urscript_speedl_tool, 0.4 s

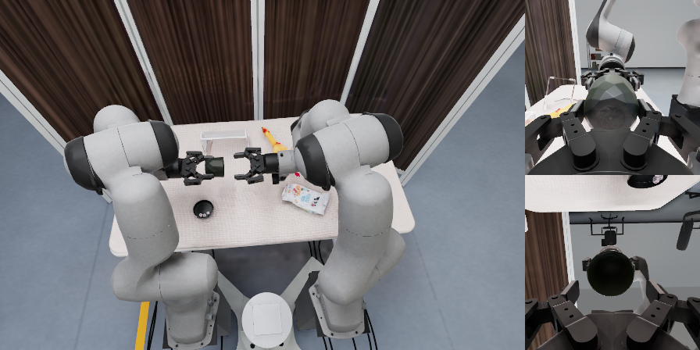R -97 913 602, -100 4 -7, 7 -1 -100, 85. L -188 915 598, 100 5 6, 6 0 -100, 66. Camera 1113, 0 85 53, 100 0 0

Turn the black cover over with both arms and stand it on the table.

speedl(in_tool([0.002, -0.003, 0.013, 0.01, -0.05, -0.01]), a=5) # right
rq_move(0) # right
speedl(in_tool([0.004, -0.003, 0.004, 0.00, 0.07, 0.02]), a=5) # left
rq_move(176) # left
